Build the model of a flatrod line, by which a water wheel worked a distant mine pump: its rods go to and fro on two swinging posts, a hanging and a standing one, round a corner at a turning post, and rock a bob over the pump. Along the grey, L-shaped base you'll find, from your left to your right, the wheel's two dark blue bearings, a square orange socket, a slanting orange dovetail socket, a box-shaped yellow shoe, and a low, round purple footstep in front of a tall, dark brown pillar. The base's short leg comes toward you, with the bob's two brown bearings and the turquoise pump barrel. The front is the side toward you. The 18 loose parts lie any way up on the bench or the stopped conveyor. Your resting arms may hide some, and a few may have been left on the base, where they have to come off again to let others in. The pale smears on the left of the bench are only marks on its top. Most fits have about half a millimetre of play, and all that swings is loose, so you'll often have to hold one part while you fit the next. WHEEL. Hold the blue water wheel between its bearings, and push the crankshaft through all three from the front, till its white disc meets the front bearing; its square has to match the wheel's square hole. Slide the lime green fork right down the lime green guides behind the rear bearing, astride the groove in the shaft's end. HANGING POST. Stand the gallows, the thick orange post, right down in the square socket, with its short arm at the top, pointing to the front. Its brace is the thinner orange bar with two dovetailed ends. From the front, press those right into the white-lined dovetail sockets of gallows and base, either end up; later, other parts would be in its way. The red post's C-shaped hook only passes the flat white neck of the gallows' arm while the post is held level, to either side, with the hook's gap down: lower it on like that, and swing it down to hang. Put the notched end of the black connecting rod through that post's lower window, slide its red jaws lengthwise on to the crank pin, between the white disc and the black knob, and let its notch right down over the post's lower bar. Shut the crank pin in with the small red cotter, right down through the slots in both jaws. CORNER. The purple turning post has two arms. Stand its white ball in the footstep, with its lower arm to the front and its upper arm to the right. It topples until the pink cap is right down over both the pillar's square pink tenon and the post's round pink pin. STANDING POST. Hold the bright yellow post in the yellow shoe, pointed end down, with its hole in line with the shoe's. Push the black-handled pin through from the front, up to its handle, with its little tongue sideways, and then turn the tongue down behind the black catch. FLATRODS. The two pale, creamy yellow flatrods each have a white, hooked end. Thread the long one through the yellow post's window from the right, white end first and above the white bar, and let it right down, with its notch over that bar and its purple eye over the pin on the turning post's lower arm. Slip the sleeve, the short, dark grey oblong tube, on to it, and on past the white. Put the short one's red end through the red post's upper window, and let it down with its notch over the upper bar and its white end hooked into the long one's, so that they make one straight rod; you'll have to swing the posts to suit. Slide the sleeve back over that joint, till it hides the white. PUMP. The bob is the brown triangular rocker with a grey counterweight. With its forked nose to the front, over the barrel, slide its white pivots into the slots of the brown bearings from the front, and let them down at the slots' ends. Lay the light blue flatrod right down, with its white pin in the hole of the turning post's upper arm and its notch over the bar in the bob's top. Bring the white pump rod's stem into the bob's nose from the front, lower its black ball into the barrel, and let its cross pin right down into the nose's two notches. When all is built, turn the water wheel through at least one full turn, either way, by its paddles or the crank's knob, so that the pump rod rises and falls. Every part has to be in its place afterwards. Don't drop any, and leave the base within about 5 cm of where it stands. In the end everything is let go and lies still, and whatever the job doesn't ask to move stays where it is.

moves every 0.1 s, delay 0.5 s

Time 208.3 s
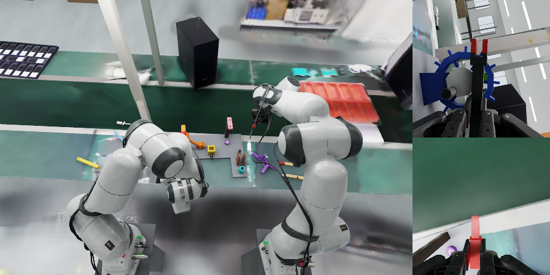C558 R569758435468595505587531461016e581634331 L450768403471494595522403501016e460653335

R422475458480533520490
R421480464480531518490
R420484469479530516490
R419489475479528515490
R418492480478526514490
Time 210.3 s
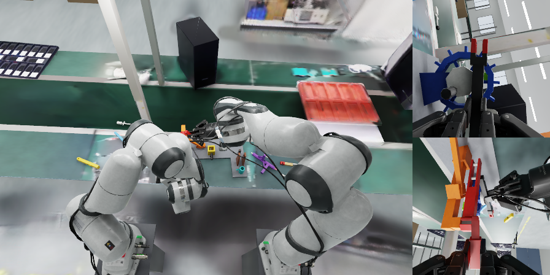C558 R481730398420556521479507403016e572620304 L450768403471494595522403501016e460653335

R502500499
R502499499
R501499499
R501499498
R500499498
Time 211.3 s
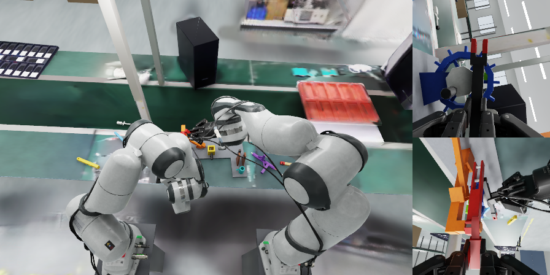C558 R480732400421558522477506403016e571621306 L450768403471494595522403501016e460653335

L507501502500499500490
L510501503500498500490
L512502503
L510503502
L506504501
L503504500498499503490
L501505499498499503490
L502504500
L502503500
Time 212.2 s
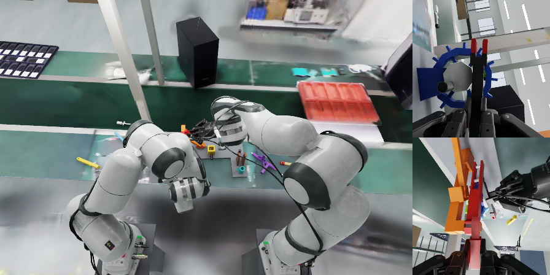C558 R480732400421558522477506403016e571621306 L452767404469494595520402500016e460652335

L501503500
L500502500
L500502500
L500502500
L500502500
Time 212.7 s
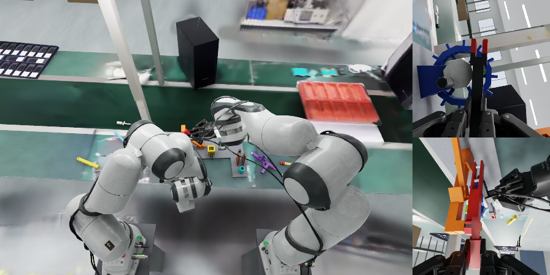C558 R480732400421558522477506403016e571621306 L453768404468495595522402502016e460653335

L500502500
hold
hold
hold
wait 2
L501499500
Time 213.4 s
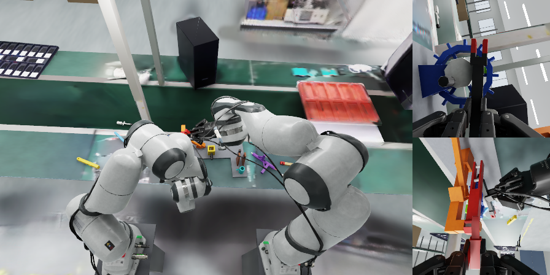C558 R480731400421558522477506403016e571621305 L453768404468495595523403502016e461653335

L502499500
L503499500
L504499500
L503500500
L503500500
L503500501
L503500501
L503500500
L503501499
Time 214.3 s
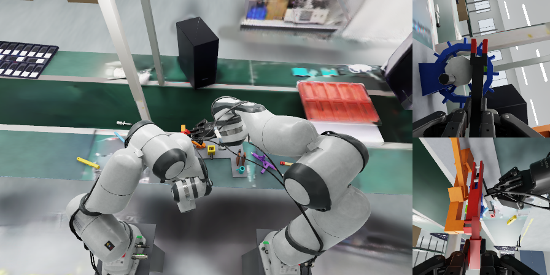C558 R481731400421558522477506403016e571620305 L454768404468495595522403502016e461653335

L503501499
L503501499
L503501499
L502501498
L504500499
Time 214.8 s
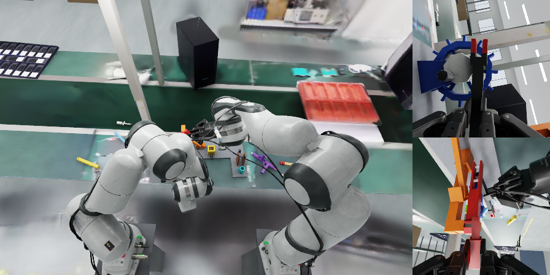C558 R481731400421558522477506403016e571620305 L455768404468494595522402502016e461653335

L505500500
L507500500
L507500501
L508500501
L507501501
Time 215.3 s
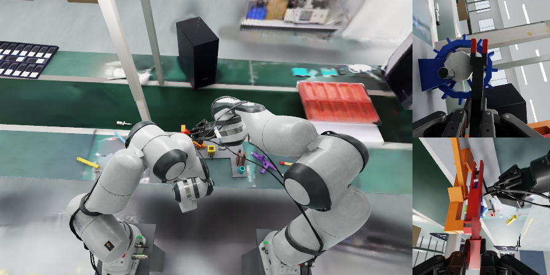C558 R480731400421558522477506403016e571620305 L456768404468495595522402502016e462653335

L505501500
L503501500
hold
hold
hold
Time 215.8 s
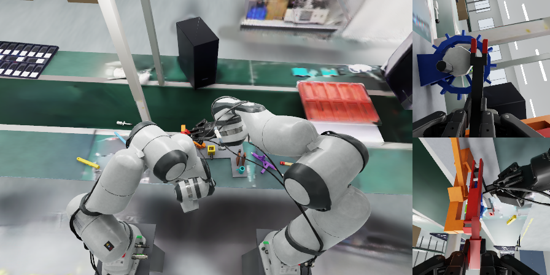C558 R480731400421558522477506403016e571620305 L458768404468494595522402502016e462654334

L501502500500500502490
L502502500
L502503500500500503490
L503502500500500503490
L503501500
hold
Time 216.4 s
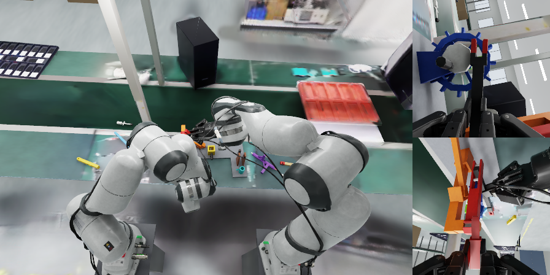C558 R480731400421558522477506403016e571620305 L459768404468494595522403502016e462654334

hold
hold
L500498500
L500498500
hold
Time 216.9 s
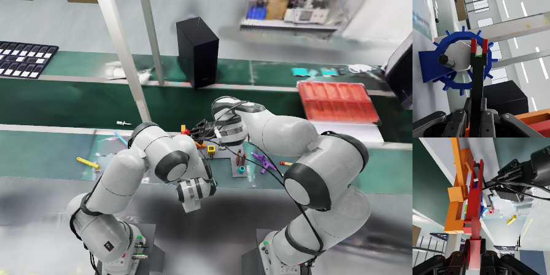C558 R480731400421558522477506403016e571620305 L460770404468495595525403503016e463655335

hold
hold
hold
L500501500
L500501501500500502490
L500502501
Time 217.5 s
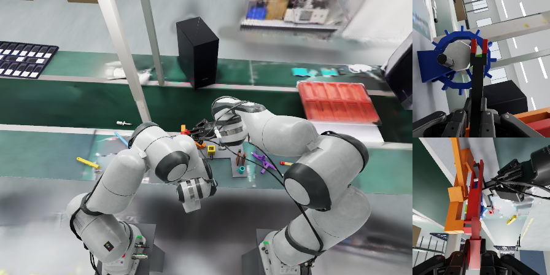C558 R480731400421557522477506403016e571620305 L460769404468494595526403502016e463655335

L500502501499500503490
L500502501
L500502501500500503490
L500502501500500503490
L500503501500500504490
L499503501500500503490
L499502501500500503490
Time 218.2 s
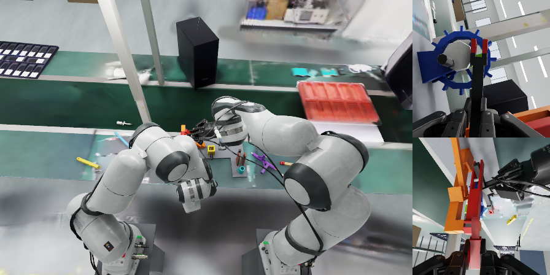C558 R480731400421557522477506403016e571620305 L460770404469494595527404503016e463656335

L499502502500500503490
L499501502500500503490
L499501502
L499500502
hold
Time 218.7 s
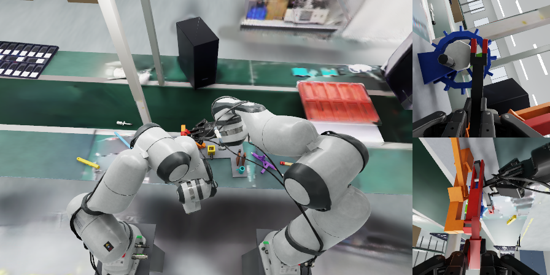C558 R480731400421557522477506403016e571620305 L461770404469493595531405503016e464657335

hold
hold
L503500501
L507499501
L511499501498500499490
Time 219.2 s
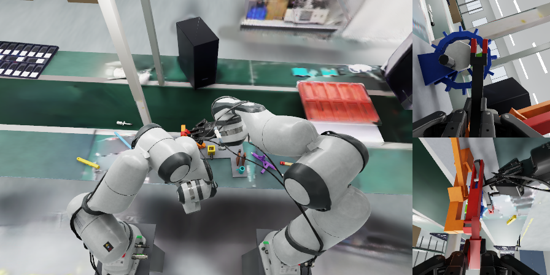C558 R480731400421558522477506403016e571620305 L460771404469492595534406503016e465658335

L513499501
L514500500497499498490
L515501500496499498490
L515500500496499498490
L515499500496499498490
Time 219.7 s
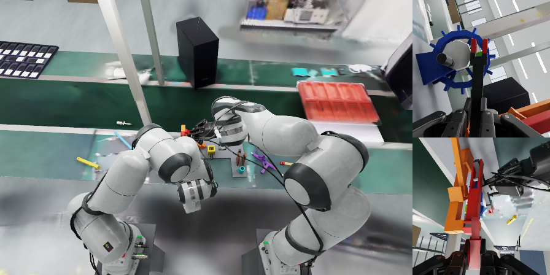C558 R480731400421557522477506403016e571620305 L461771404469492595534406503016e465658335

L513499500496499497490
L511499499496500496490
L507500499497500495490
L504500499497500494490
L502501499497500493490
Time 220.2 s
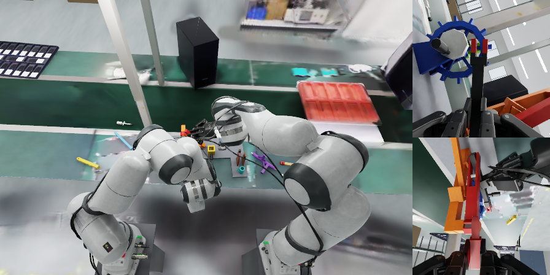C558 R480731400421557522477506403016e571620305 L466770405469492595534406504016e466658334

L502502499497500491490
L501502499497500490490
L501502499497500490490
L501502499497500490490
L501503499497500490490
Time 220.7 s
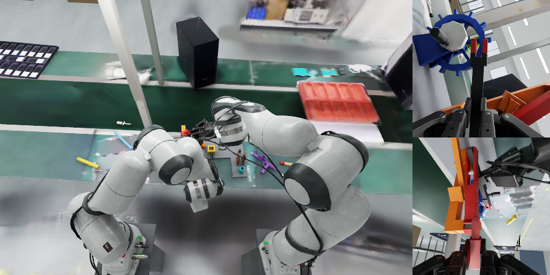C558 R480731400421558522477506403016e571620305 L469771405468494595532405504016e466658333

L501503499497500489490
L501503499497500489490
L500503499497500489490
L500503499497500490490
L500503500497500490490
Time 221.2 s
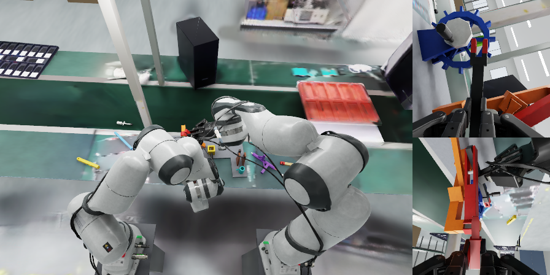C558 R480731400421557522477506403016e571620305 L470771405468495595526404504016e466658333

L500503500496500490490
L500503500496500489490
L500503500496500489490
L499503500496501489490
L499503500497501490490
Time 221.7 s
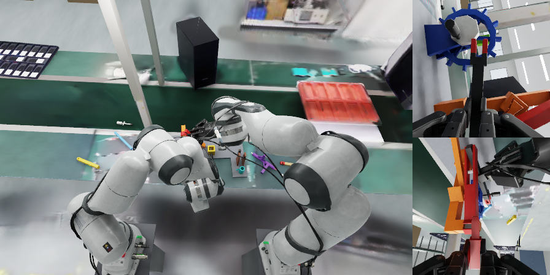C558 R480731400421557522477506403016e571620305 L470772405468496595520402503016e466658333

L498503500497501490490
L498503500497501490490
L497503500497502490490
L497503500497502490490
L496503500497502490490
